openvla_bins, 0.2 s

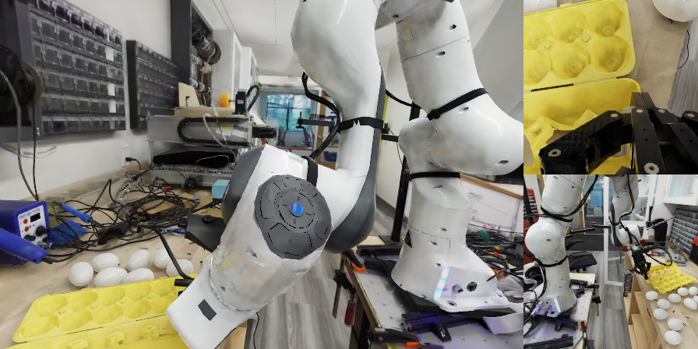R -91 245 453, -35 62 70, 94 18 30, 3. Camera 383, 5 -98 -21

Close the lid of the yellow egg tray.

128 123 128 121 128 125 1
